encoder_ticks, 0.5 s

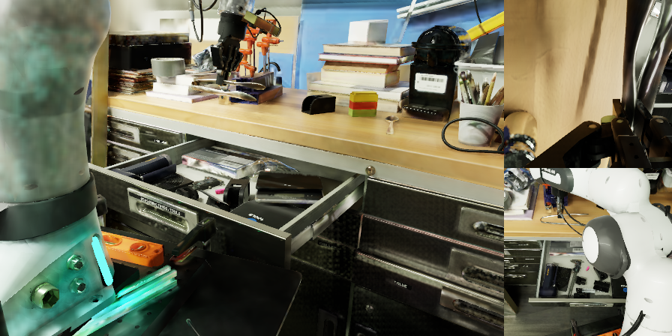R joints -14 39 27 -80 -7 105 -73, 663 106 431, -20 14 -97, -97 9 22, 13. Camera -294 -398 584, 86 37 -35, 40 -92 0
1890,2486,2352,1143,1969,3240,1219,13

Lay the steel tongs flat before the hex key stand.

1948,2673,2334,1412,1962,3114,1217,0
